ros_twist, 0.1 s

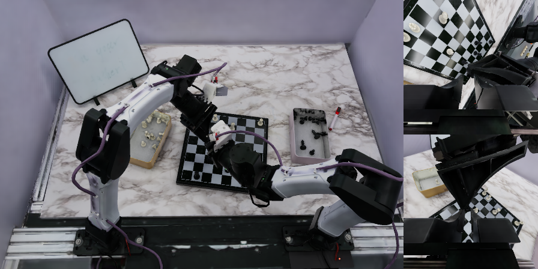R 265 9 115, 79 56 -24, 60 -78 15, 17. L 281 25 130, -19 -60 -77, -71 -46 54, 30. Camera -169 45 953, 48 -1 -88, -2 -100 1

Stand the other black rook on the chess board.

right_twist: {linear: {x: 0.000, y: 0.000, z: 0.000}, angular: {x: 0.00, y: 0.00, z: 0.00}}
right_gripper: {position: 0.000}
left_twist: {linear: {x: 0.000, y: 0.000, z: 0.000}, angular: {x: 0.00, y: 0.00, z: 0.00}}
left_gripper: {position: 0.031}
